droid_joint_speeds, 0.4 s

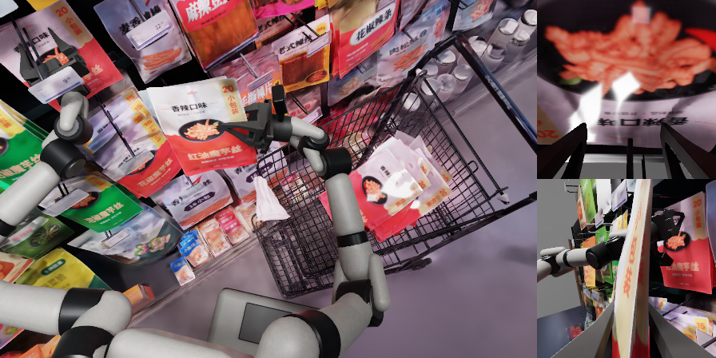R joints -22 22 -19 -101 54 18 -74, 472 36 1244, -18 92 35, 96 25 -15, 22. L joints 42 108 69 -126 -90 8 -73, 534 413 1366, 69 65 32, -68 73 0, 60. Camera 116 -202 1954, 32 17 -93, 19 -98 -11

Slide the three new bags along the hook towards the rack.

[0.00, 0.00, 0.00, 0.00, 0.00, 0.00, 0.00, 0.82, -0.03, -0.30, 0.15, -0.33, 0.14, -0.28, 0.04, 0.34]
